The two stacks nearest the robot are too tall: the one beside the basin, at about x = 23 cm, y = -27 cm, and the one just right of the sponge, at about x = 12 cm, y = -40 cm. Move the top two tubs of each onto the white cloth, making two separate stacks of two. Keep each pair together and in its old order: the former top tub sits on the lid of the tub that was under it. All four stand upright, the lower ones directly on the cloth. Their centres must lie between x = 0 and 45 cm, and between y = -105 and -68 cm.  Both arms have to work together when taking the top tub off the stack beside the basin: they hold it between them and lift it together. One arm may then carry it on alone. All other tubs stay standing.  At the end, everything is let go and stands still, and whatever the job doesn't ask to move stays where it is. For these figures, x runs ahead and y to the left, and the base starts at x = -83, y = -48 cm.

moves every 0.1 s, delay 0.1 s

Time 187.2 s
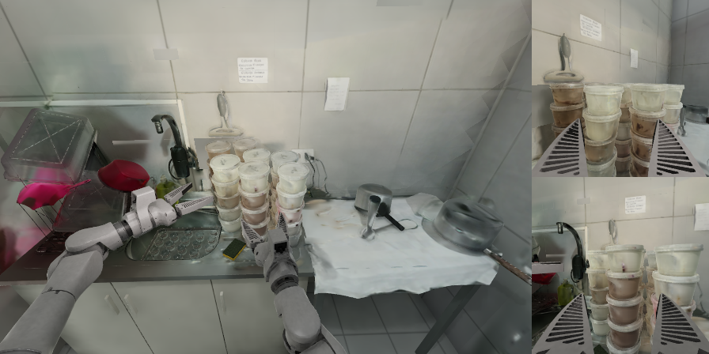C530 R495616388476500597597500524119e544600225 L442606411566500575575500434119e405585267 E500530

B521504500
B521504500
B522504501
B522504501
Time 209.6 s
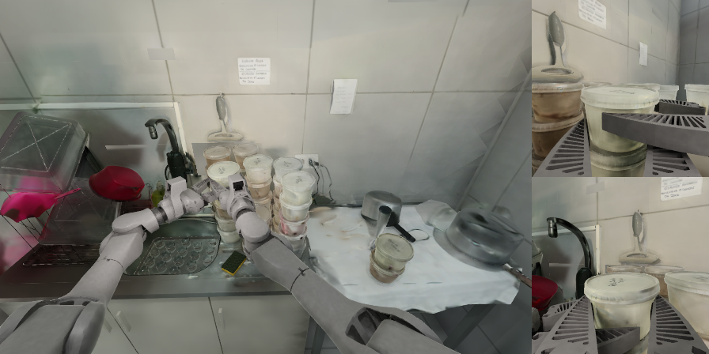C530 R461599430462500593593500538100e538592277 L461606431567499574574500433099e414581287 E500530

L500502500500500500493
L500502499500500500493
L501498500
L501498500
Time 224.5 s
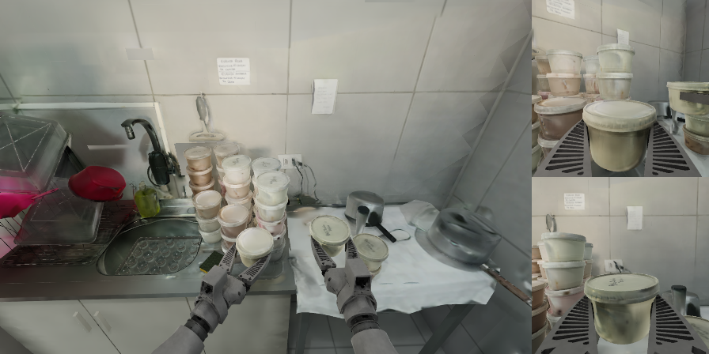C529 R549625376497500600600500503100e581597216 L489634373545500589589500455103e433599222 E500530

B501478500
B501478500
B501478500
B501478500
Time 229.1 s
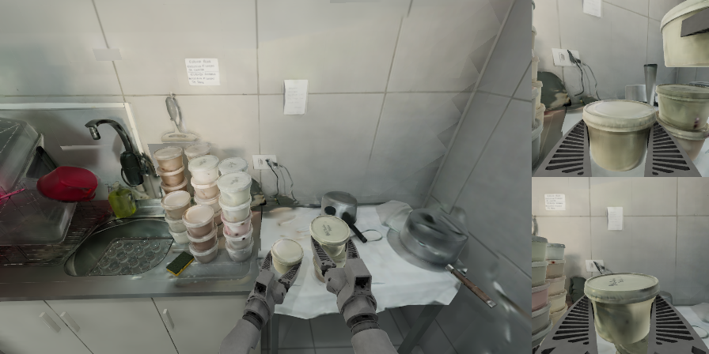C530 R547627372496500600600500504100e581599212 L516665383543509590590500457102e448606250 E500530

L503524501495500502490
L502520501496500502490
L501518501e498496521
L501515500e499495527
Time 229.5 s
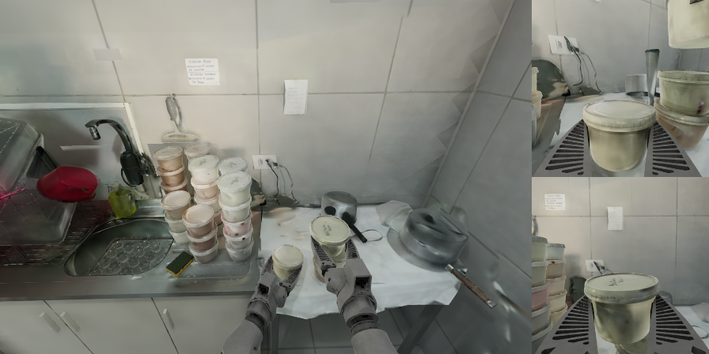C530 R547627372496500600600500504100e581599212 L518674382543515589590500456102e448605256 E500530

L493509502
L495506500
L496507498
L495509497
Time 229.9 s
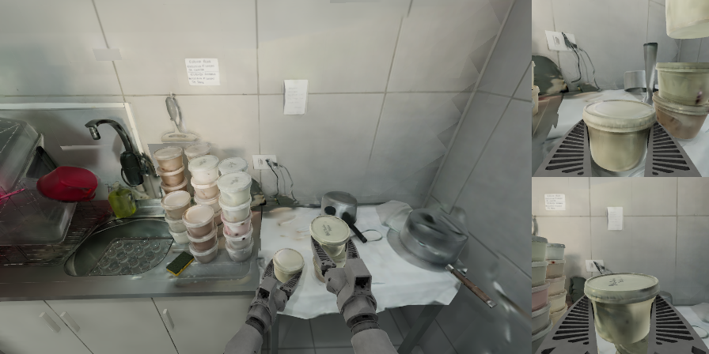C530 R547627372496500600600500504100e581599212 L517677382543514589590500456102e449604264 E500530

L496508498499499500519
L497505500499499500519e502496512
L498502501500499500515
L494503501
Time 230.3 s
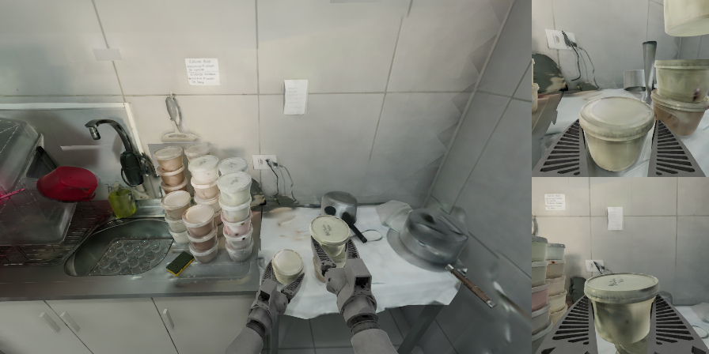C530 R547627372496500600600500504100e581599212 L517678381543514589590500456119e450602269 E500530

L496503501
L497503500e499502495
L499502499e499502495
L498505488
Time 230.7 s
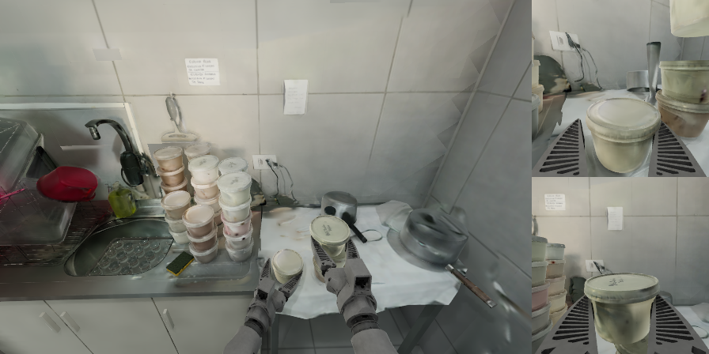C530 R547627372496500600600500504100e581599212 L515678382542514590591500458119e449603267 E500530

L494503481
L487501473e483515439
L480507464
L483508474
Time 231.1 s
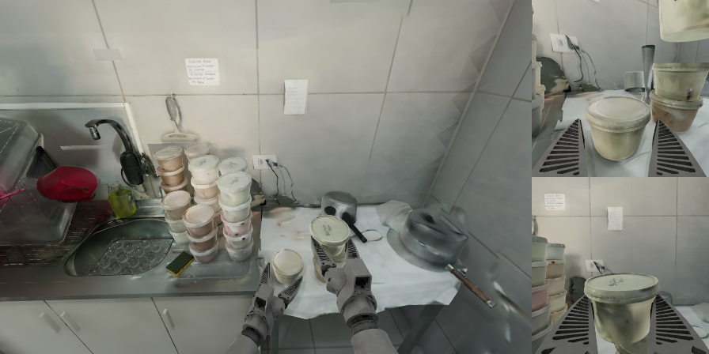C530 R547627372496500600600500504100e581599212 L513677373543513589590500456119e445606254 E500530

L481504477498500501500
L477499474
L478502477
L473493481496502503500
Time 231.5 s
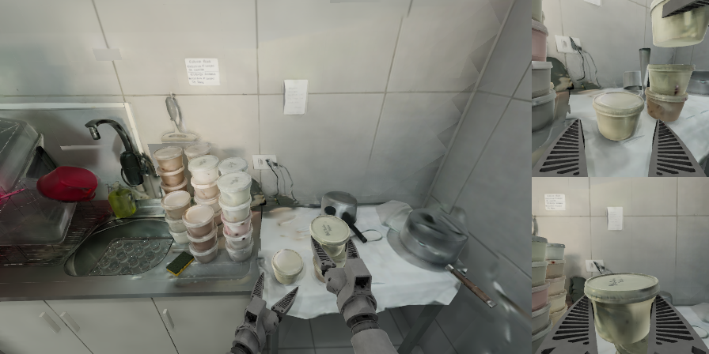C530 R547627372496500600600500504100e581599212 L508676364544514589590499456119e439606237 E500530

L464480482495504505500
L456472482494506506500
L455470485493507506500
L455467489493507507500
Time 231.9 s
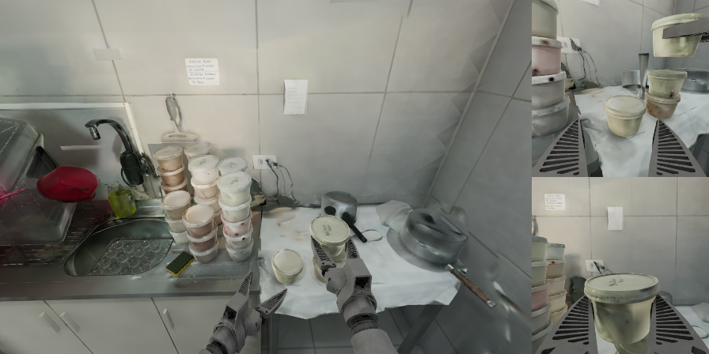C530 R547627372496500600600500504100e581599212 L495664359551522583586499448119e427600221 E500530

L456466490493508507500e456475478
L459468491493507506500e459476487
L462471493494506507500
L470480495496504506500
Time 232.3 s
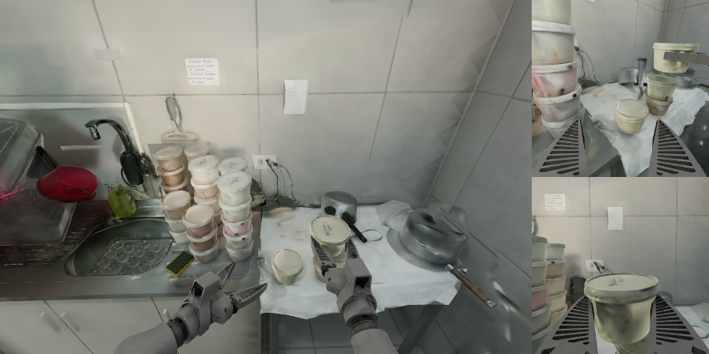C530 R547627372496500600600500504100e581599212 L482649356557534575580499440119e413592213 E500530

L477487497498503504500
L483495500499501503500
L487500502
L489501502
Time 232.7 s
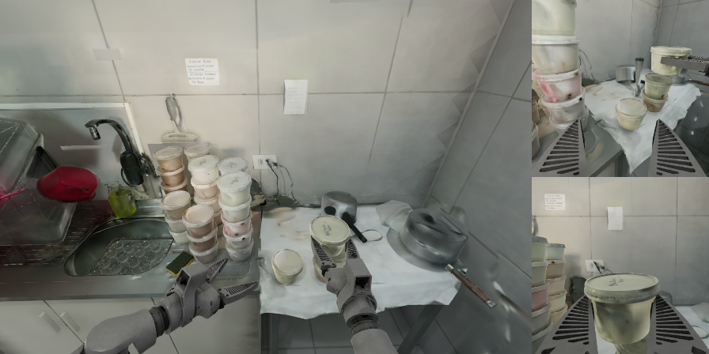C530 R547627372496500600600500504100e581599212 L478646354559536572577499437119e408589213 E500530

L489501503
L489500503
L489501503
L492501502
L495501501
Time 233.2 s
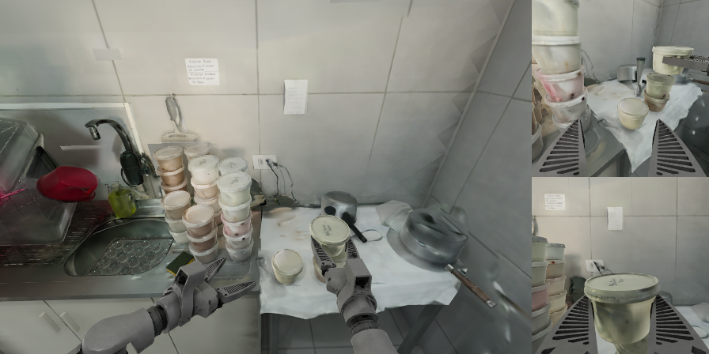C530 R547627372496500600600500504100e581599212 L477646355558537572578500437119e408588213 E500530

L497501500
L498501500
hold
hold
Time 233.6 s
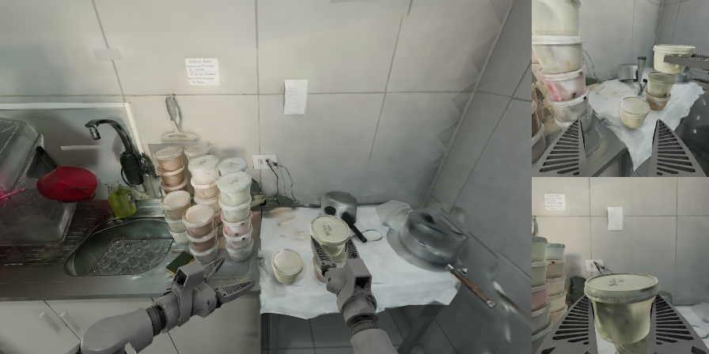C530 R547627372496500600600500504100e580599213 L476646355558537573578500438119e408588212 E500530

hold
R491502503
R483505506
R473509510499499500490
R470510513499498499490
R473508512
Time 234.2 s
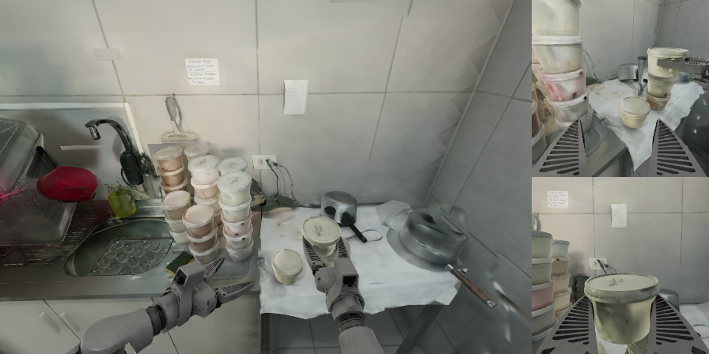C530 R538630375495501600600500505100e575601216 L476646355558537573578500438119e408588212 E500530

R473508512
R469510512
R469509512501499501490
R474515512
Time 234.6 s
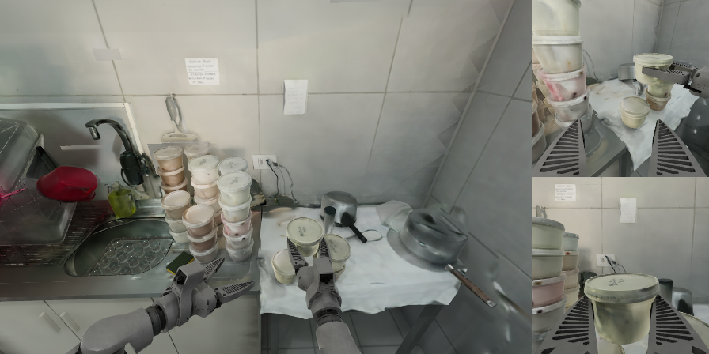C530 R526635379494501600600499506100e567604223 L476646355558537573578500438119e408588212 E500530

R476521511
R479520509
R485522507
R489528505
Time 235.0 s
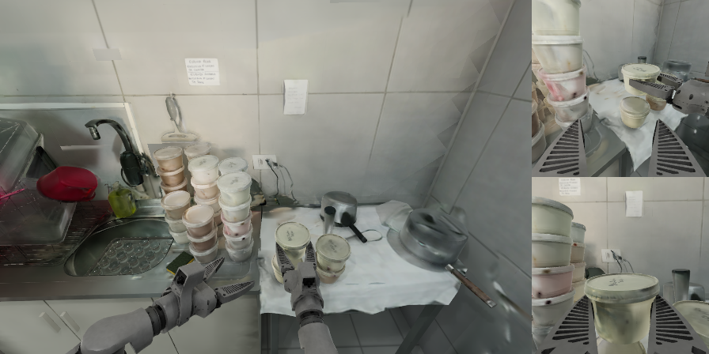C530 R519645382493500600600500507100e559606231 L476646355558537573578500438119e408588212 E500530

R493526503
R495520502
R496516501
R496513501
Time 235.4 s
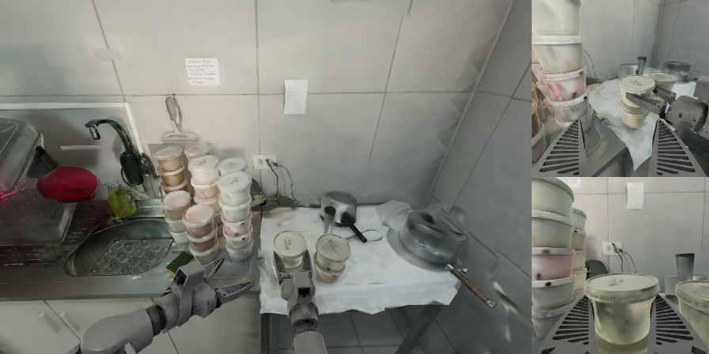C530 R518656383494500600600500506100e553606239 L476646355558537573578500438119e408588212 E500530

R496509501
R496508500
R496503500500499500522
R496500500500499500522
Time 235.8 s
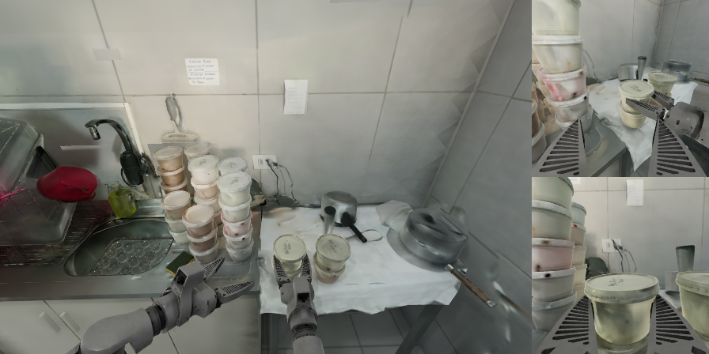C530 R518659383493500600600500507104e549606243 L476646355558537573578500438119e408588212 E500530

R497501499500499499516
R498504498
R498502499
R498502499
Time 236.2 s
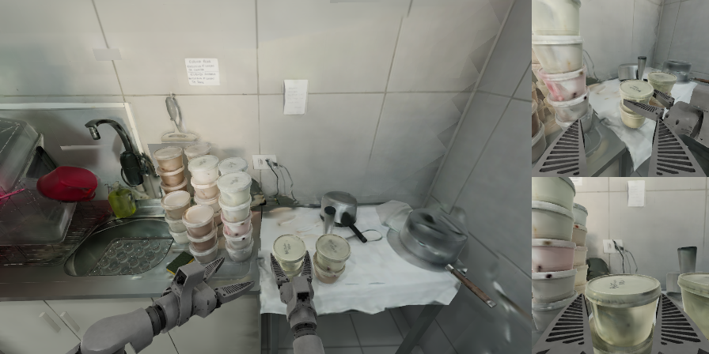C530 R517659383493499600600500507119e549606244 L476646355558537573578500438119e408588212 E500530

R499502499
R500502492
R500501485
R501502474
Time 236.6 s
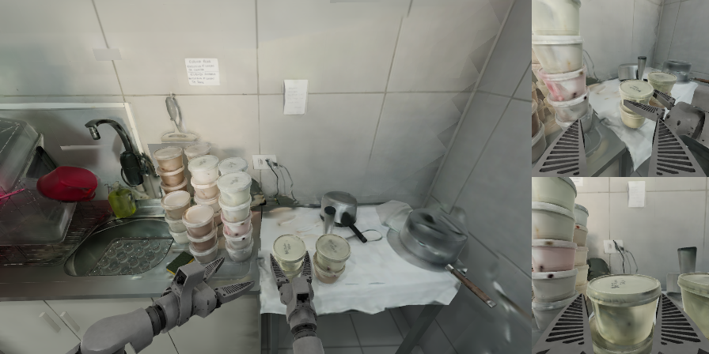C530 R517658381493499600600499507119e551606241 L476646355558537573578500438119e408588212 E500530

R502503467
R503503464
R503502464
R503495465496500500500
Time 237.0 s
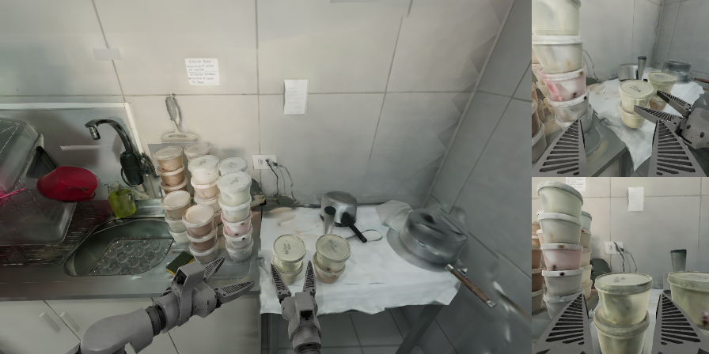C530 R518658368493499600600499507119e555605229 L476646355558537573578500438119e408588212 E500530

R502488466495500500500e518490448
R505480471494500500500e518486448
R503477475492500499500
R502481482494500499500
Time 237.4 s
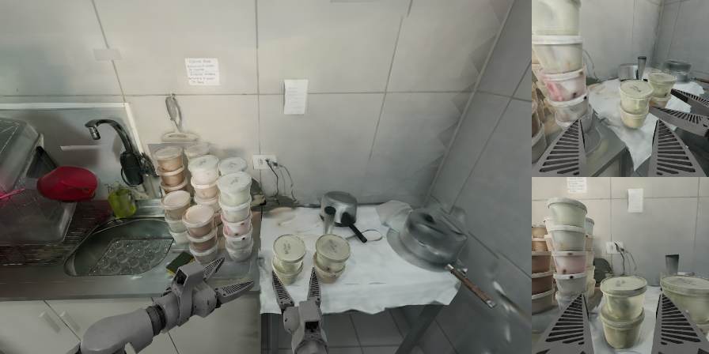C530 R519649358493506600600499507119e561601213 L476646355558537573578500438119e408588212 E500530

R502488487495500500500
R503496494
R502500497
R502502499
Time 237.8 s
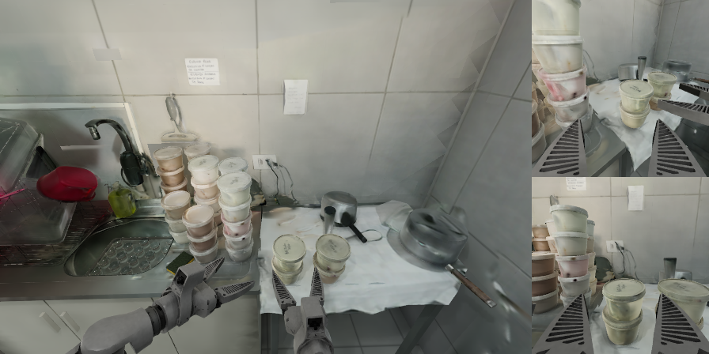C530 R519645355493510599600500508119e565598206 L476646355558537573578500438119e408588212 E500530

R502502499
R502502499
R502502499
R502501500
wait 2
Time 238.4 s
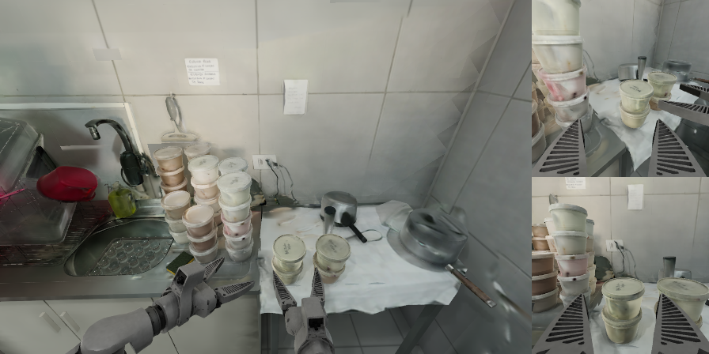C530 R519646355493511599600500507119e565598206 L476646355558537573578500438119e408588212 E500530

hold
hold
hold
hold
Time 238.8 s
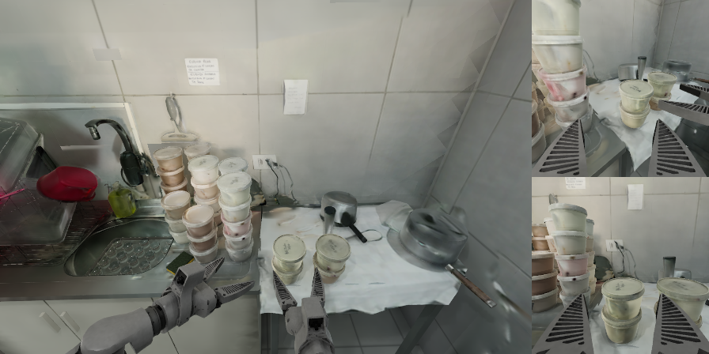C530 R519646355493511599600500507119e565598206 L476646355558537573578500438119e408588212 E500530

hold
hold
hold
hold
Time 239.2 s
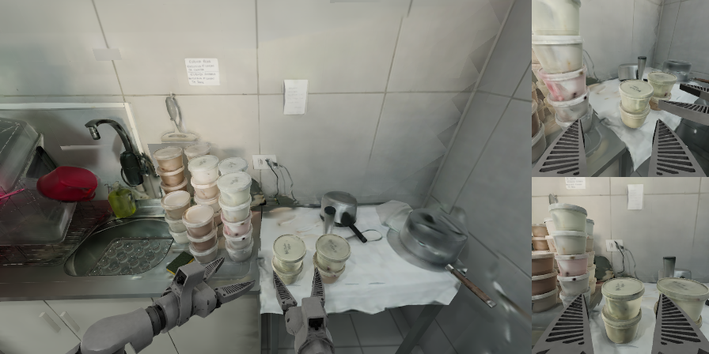C530 R519646355493511599600500507119e565598206 L476646355558537573578500438119e408588212 E500530

hold
hold
hold
hold
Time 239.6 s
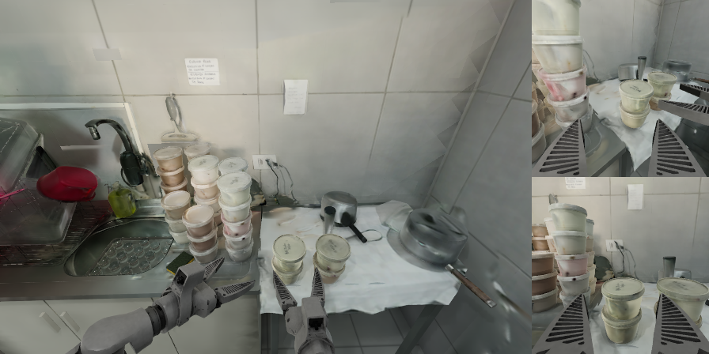C530 R519646355493511599600500507119e565598206 L476646355558537573578500438119e408588212 E500530

done
